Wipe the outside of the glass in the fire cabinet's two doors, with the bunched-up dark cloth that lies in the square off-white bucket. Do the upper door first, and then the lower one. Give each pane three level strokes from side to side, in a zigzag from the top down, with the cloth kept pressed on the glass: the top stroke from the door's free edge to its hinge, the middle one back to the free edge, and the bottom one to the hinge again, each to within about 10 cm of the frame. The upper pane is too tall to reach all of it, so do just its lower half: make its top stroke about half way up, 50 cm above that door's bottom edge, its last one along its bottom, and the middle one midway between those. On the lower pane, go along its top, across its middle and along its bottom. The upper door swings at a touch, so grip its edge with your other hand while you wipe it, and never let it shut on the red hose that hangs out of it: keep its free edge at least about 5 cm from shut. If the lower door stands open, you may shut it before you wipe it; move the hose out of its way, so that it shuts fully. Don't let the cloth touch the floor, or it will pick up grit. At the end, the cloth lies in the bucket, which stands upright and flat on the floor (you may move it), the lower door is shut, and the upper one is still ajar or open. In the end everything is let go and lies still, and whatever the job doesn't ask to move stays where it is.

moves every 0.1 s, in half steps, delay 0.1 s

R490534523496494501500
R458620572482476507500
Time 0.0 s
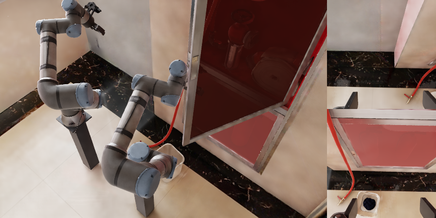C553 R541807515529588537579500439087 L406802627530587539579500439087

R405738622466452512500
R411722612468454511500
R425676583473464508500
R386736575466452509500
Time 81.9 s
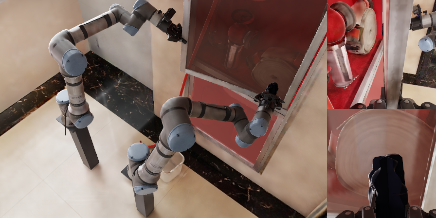C553 R643810513543527586590500456036 L534779578580547461456501410014

R493490475 L499502496
R487488474 L499502496
R484486474 L499502496
R484488477 L499502496
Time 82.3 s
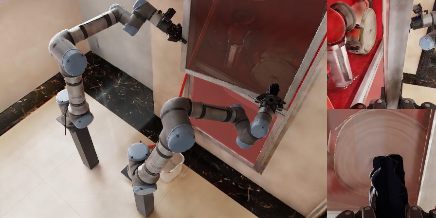C553 R643809511543527586590500456036 L534779578580547461456501410014

R485490478 L499502496
R487490480 L499502496
R488490482 L499502496
R486492483 L499502496
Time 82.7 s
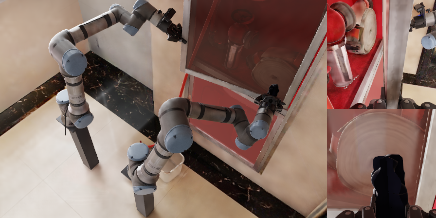C553 R642808508543527586590500456036 L534779578580547461456501410014

R488492484 L499502496
R489494486 L499502496
R490494487 L499502496
R490494487 L499502496
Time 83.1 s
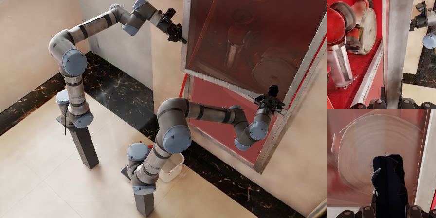C553 R641807507543527586590500456036 L534779578580547461456501410014

R491496489 L499502496
R491496489 L499502496
R491496489 L499502496
R493496491 L499502496
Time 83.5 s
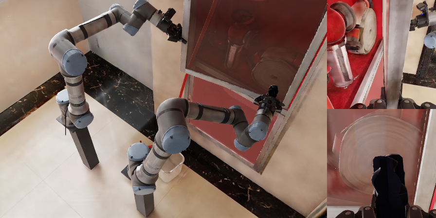C553 R640806506543527586590500456036 L534779578580547461456501410014

R493496491 L499502496
R493496491 L499502496
R493496491 L499502496
R493496491 L499502496
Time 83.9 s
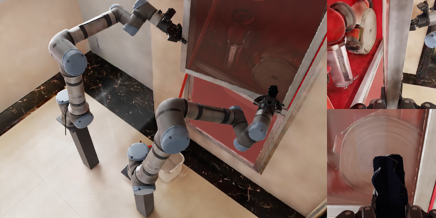C553 R639806505543527586590500456036 L534779578580547461456501410014

R493496491 L499502496
R493496491 L499502496
R493496491 L499502496
R494498492 L499502496
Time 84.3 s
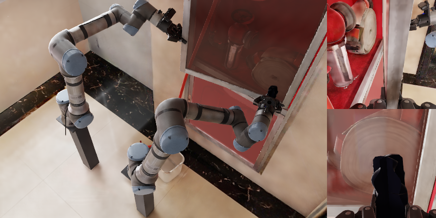C553 R639805504543527586590500456036 L534779578580547461456501410014

R495498494 L499502496
R496498495 L499502496
R496500495 L499502496
R498500497 L499502496
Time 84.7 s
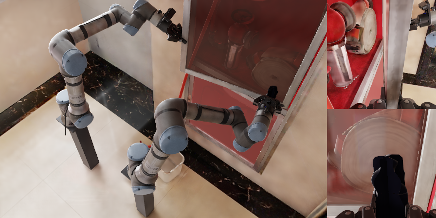C553 R638805504543527586590500456036 L534779578580547461456501410014

L499502496
L499502496
L499502496
L499502496
L499502496
L499502496
L499502496
L499502496
R497508500 L499502496
R489530496500502500490 L499502496
R473566491498504501490 L499502496
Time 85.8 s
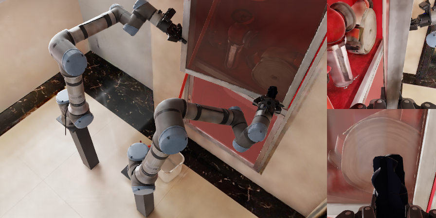C553 R638805503543527586590500456036 L534779578580547461456501410014

R452606485498506501490 L499502496
R426644477498508501490 L499502496
R397670470500508500490 L499502496
R366688461500510500490 L499502496
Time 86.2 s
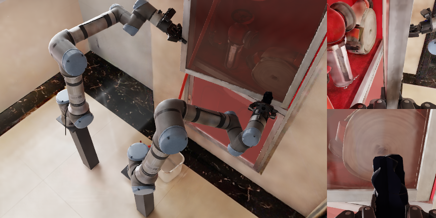C553 R633816501544528585589500454036 L534779578580547461456501410014

R339694455500510500490 L499502496
R368650462500508500490 L499502496
R348642457500508500490 L499502496
R332630453500510500490 L499502496
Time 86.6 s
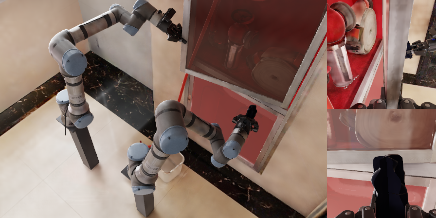C553 R617838497548528583587500450036 L534779578580547461456501410014

R308624449500510500490 L499502496
R294612444501512502490 L499502496
R294592444501510502490 L499502496
R309568450501510502490 L499502496
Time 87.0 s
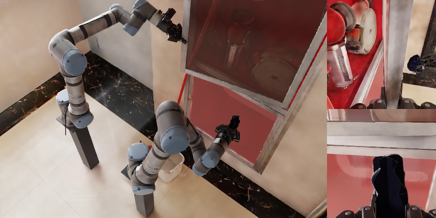C553 R595853491551527581585499447036 L534779578580547461456501410014

R337546456500508500490 L499502496
R377528468 L499502496
R420516480 L499502496
R454510488 L499502496
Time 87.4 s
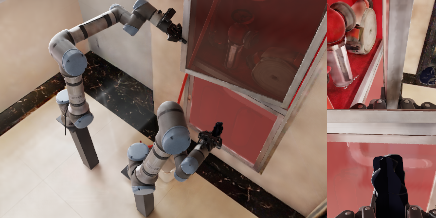C553 R575859486554527580583500444036 L534779578580547461456501410014

R477506493 L499502496
R489504499 L499502496
R494502499 L499502496
L499502496
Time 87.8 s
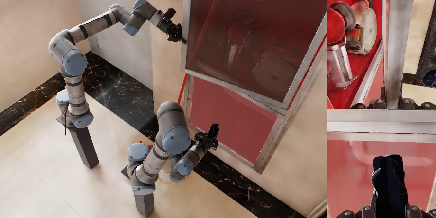C553 R571860485555527579583499443036 L534779578580547461456501410014

L499502496
L499502496
L499502496
L499502496
L499502496
L499502496
L499502496
L499502496
R504502505 L499502496
R510506515498500501490 L499502496
R522514534498500504490 L499502496
R533522558497502505490 L499502496
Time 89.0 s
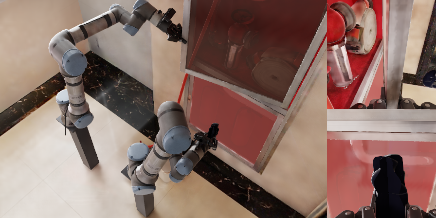C553 R571861485554528579582500443036 L534779578580547461456501410014

R543532586493502508490 L499502496
R548540615492502506490 L499502496
R550546642492504506490 L499502496
R544550667491504505490 L499502496
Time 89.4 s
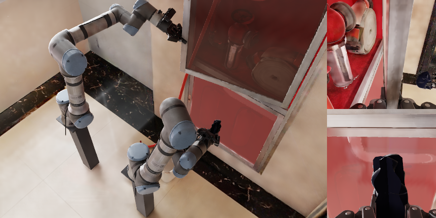C553 R576864494554531578582501443036 L534779578580547461456501410014

R534550690491504505490 L499502496
R519548710493506503490 L499502496
R499546726493506501490 L499502496
R475540735496506498490 L499502496
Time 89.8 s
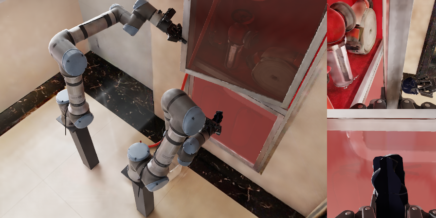C553 R580871516555536576581500441036 L534779578580547461456501410014

R451536736498506497490 L499502496
R425530734502506496490 L499502496
R405524724505506493490 L499502496
R385518709508506494490 L499502496
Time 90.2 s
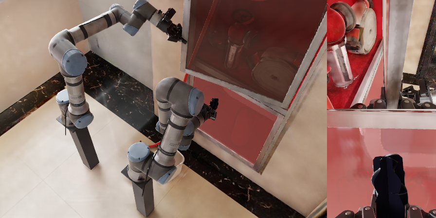C553 R576876545557536574580499439036 L534779578580547461456501410014

R373512691509506493490 L499502496
R367508667511504494490 L499502496
R369504640511504494490 L499502496
R379502615511504494490 L499502496
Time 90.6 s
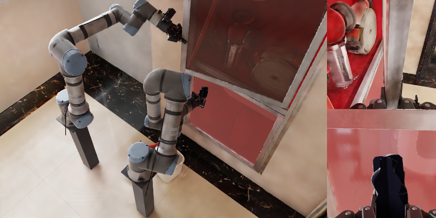C553 R562878568559532574578499438036 L534779578580547461456501410014

R398500587509502495490 L499502496
R423498561507502497490 L499502496
R450498537 L499502496
R471498521 L499502496
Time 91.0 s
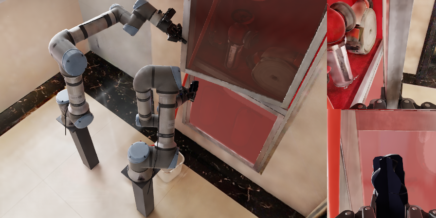C553 R549878580561529574577499437036 L534779578580547461456501410014

R485498510 L499502496
R494500505 L499502496
R497500502 L499502496
L499502496
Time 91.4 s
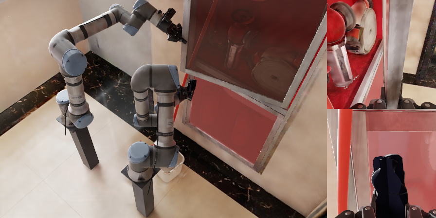C553 R547878582561528574577500436036 L534779578580547461456501410014

L499502496
L499502496
L499502496
L499502496
L499502496
L499502496
L499502496
L499502496
R511500507 L499502496498500501540
R520500512 L498502497498500501540
R531500519 L498502497498500501540
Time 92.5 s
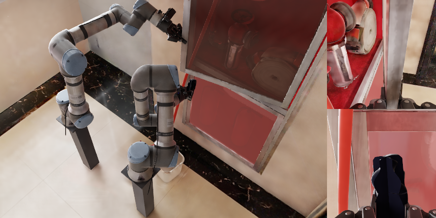C553 R547878582561527574577500436036 L534779578580547461456501410014

R537500521 L498502497498500501540
R536500520 L498500497498500501539
R534500511 L488494502500500500524
R531500503 L479488506500500500512
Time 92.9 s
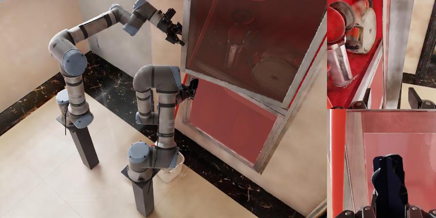C553 R551878585561527574577500436036 L534779578579547461456500410054

R530500496 L470482511500500500512
R529502492 L464478516
R528502490 L463476517
R528502488 L461476518
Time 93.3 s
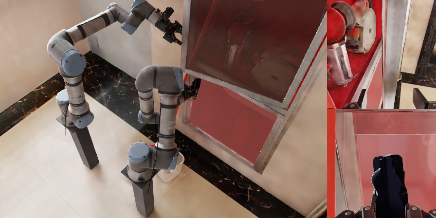C553 R554878585561527574577500436036 L531778579579547461456499410066

R528500488 L461474518
R527500489 L461474518
R524500491 L464476519
R519500495 L465476517
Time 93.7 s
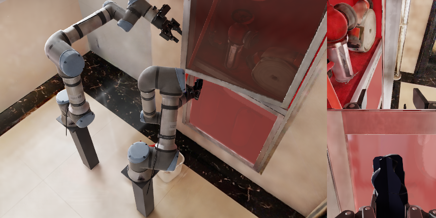C553 R558878583561528574577500436036 L526775581579547461456499410066

R516500498 L468476515
R513500500 L473478514
R511500501 L474480513
R510502503 L478482510
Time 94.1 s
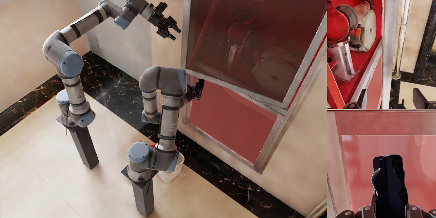C553 R560878583561527574577500436036 L522773583579547461456499410066

R508502501 L480482511
R507502502 L482484509
R507500502 L483484508
R507500502 L483486508
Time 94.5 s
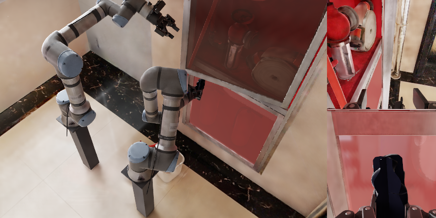C553 R561878583561527574577500436036 L520772584579547461456499410066

R506500501 L485486507
R506500501 L488488507
R506500501 L489488506
R506500501 L489490506
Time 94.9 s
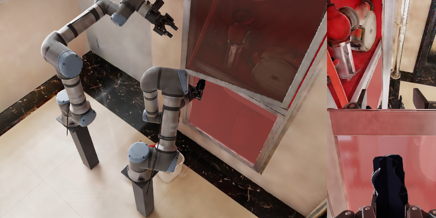C553 R561878583561527574577500436036 L518771585579547461456499410066

R504500502 L491490505
L491490505
R503500500 L493490503
L493490503
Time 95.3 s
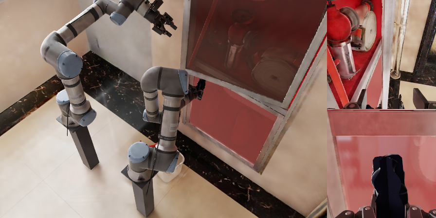C553 R562878583561527574577500436036 L517770586579547461456499410066

R503500500 L493490503
L493490503
R503500500 L493492503
L493492503
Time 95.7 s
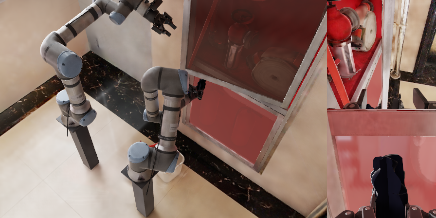C553 R562878583561527574577500436036 L516769586579547461456499410066

R503500500 L493492503
L493492503
L493490503
L495492504
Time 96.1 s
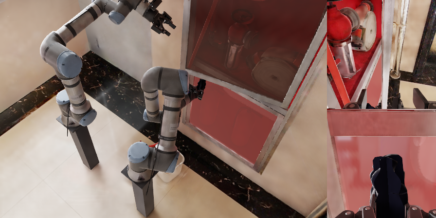C553 R562878583561527574577500436036 L516769587579547461456499410066

L497492502
L498494501
L498494501
L498494501
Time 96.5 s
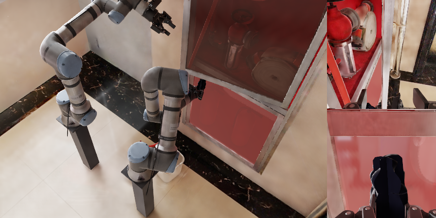C553 R562878583561527574577500436036 L515769587579547461456499410066

L500496500
hold
hold
R501500502
R502500503
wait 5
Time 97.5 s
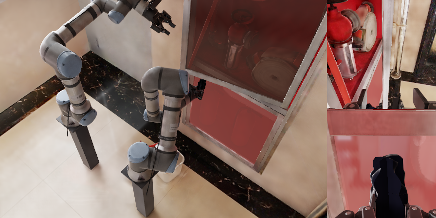C553 R563878584561528574577500437036 L515768587579547461456500410066

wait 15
R500498500
R509498493
R520498484
R528498478
R538498470
R541500468
R541500468
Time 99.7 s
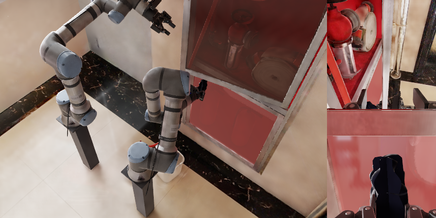C553 R565878581561528574577500437036 L515768587579547461456500410066

R541500468
R542500466
R542500466
R542500466
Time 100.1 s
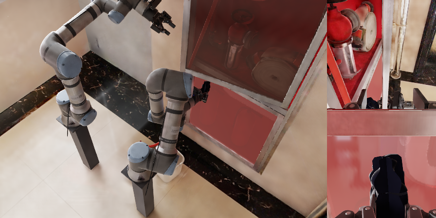C553 R570878578561528574577500437036 L515768587579547461456500410066

R542500466
R541498468
R540498470
R540498470
